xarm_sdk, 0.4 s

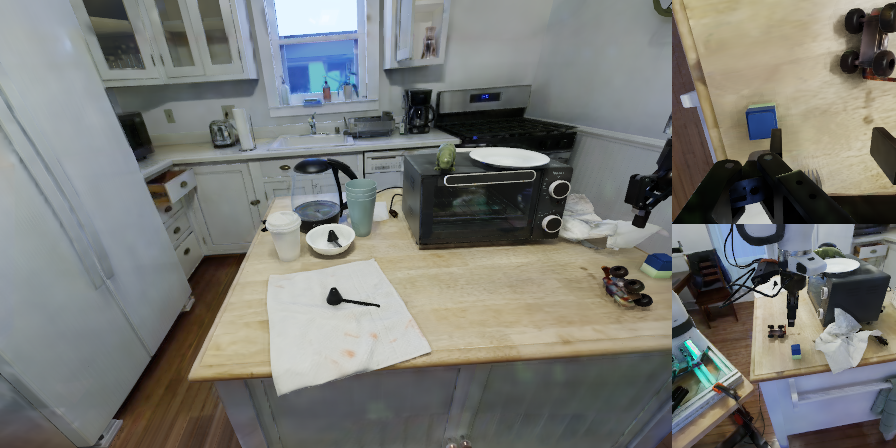R 289 -307 127, -5 9 -99, 74 67 2, 65. Camera 316 473 417, 71 -53 -46, -63 -77 -7
arm.set_servo_cartesian([289.3, -307.3, 127.1, 178.6, -5.8, 132.2])
arm.set_gripper_position(630)

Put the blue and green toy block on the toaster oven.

arm.set_servo_cartesian([267.3, -336.0, 122.0, 179.6, -3.1, 136.3])
arm.set_gripper_position(627)
